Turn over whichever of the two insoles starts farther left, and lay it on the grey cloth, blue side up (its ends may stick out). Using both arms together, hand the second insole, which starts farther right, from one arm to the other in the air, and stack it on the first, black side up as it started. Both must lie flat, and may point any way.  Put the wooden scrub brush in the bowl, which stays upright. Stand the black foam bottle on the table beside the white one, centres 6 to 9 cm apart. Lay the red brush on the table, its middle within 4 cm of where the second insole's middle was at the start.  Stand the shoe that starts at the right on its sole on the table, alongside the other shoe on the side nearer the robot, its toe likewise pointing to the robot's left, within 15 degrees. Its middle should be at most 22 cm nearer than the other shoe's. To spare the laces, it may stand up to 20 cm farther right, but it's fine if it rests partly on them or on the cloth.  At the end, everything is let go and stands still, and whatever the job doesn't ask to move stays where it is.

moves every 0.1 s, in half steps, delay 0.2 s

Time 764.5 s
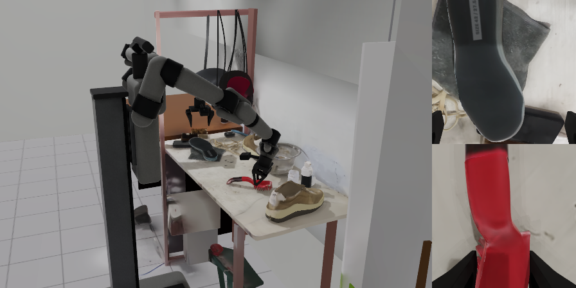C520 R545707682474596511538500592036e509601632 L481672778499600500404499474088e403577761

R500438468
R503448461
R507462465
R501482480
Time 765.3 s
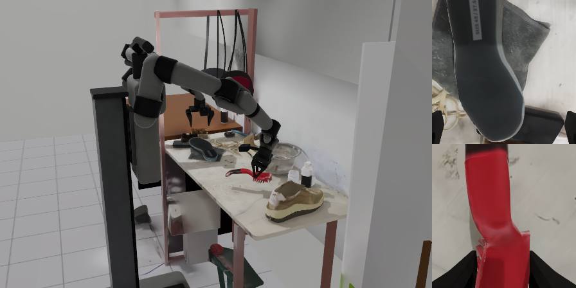C520 R544695677474596511538499593036e509591625 L481672778499600500404499474088e403577761

R497500496
R497498496
hold
hold
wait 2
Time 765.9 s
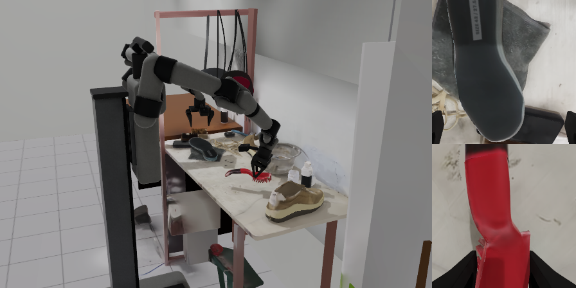C520 R544695677474596511538500592036e509590625 L481672778499600500404499474088e403577761

hold
R497500492500504500490
R494502487500510500490
R490502473500522500490
R487500463500530500490
R485500454502534500490
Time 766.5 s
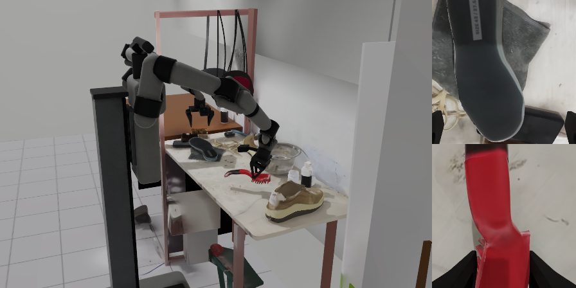C520 R543695675474596511541501591036e508590623 L481672778499600500404499474088e403577761

R489500451502536498490
R487500449500538498490
R485498454502538498490
R486498456502536498490
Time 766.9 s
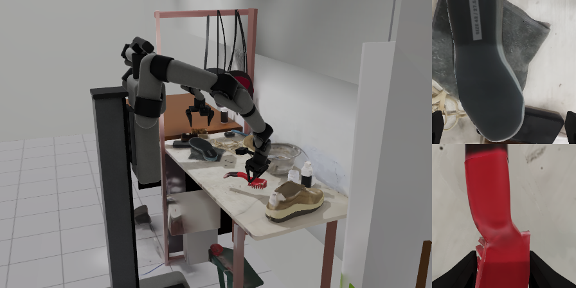C520 R539696667477596517561501579036e507585615 L481672778499600500404499474088e403577761

R485500452500536498490
R485502454502536498490
R484504454502536500490
R485506452500538500490
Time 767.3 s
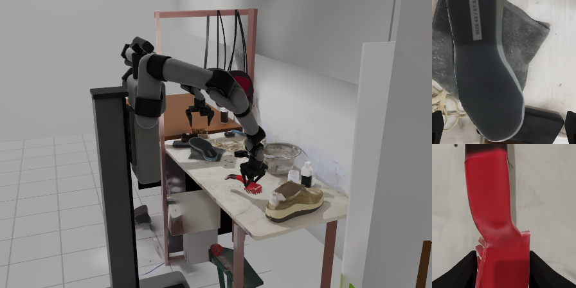C520 R534697656483596522582501558036e503580605 L481672778499600500404499474088e403577761

R483508452500538498490
R484508454502536498490
R481508452502536498490
R483510450500536498490e477506453
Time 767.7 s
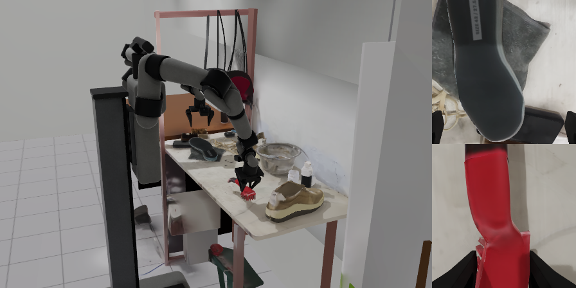C520 R531698647489596526593501537036e500578599 L481672778499600500404499474088e403577761

R479512450500536500490e477508453
R485520464502530500490
R492528473500522500490
R494532489500510500490
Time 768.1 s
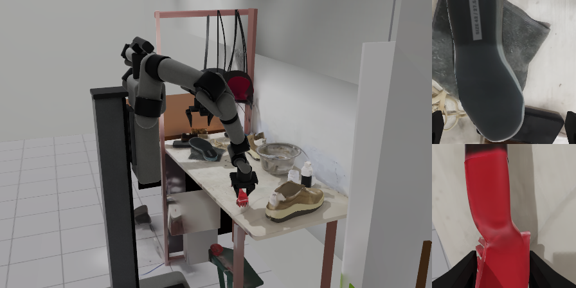C520 R526700636497596528599500510036e495579590 L481672778499600500404499474088e403577761

R502532498
R512522500
R511512507
R509504509502500498524
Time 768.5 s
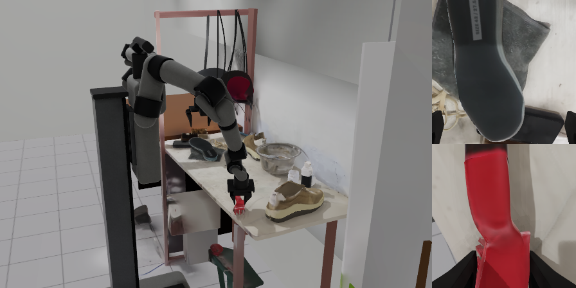C520 R524706633498596527600501503036e495582588 L481672778499600500404499474088e403577761

R511502505501500496524
R511502505501500496522
R509502505502500498505
R508502503
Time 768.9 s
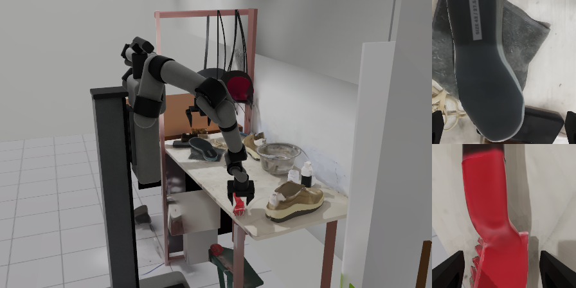C520 R524707633498596527600501502056e496583589 L481672778499600500404499474088e403577761

R511500505
R505500503
R503482504
R502462502
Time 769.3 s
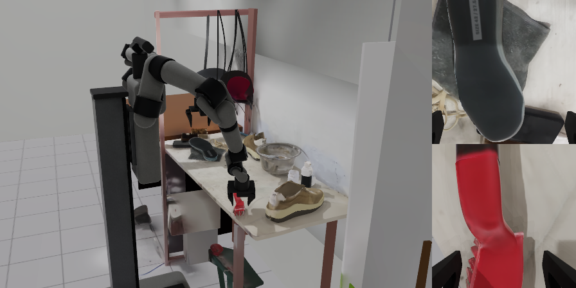C520 R525707633499596528600501502058e496583589 L481672778499600500404499474088e403577761

R501430510500500500483
R502412514498500502483e462446475
R504408528500500502491e465450481
R511410539
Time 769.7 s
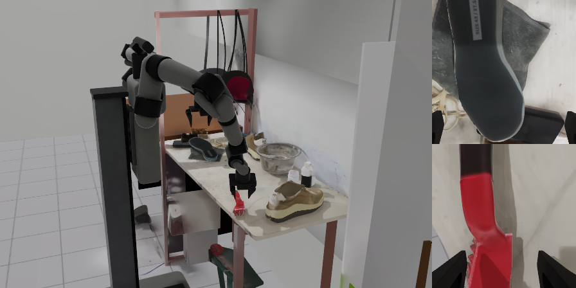C520 R526700635500596528600499503051e494579588 L481672778499600500404499474088e403577761

R509428535
R506442529
R498472512
R492490503
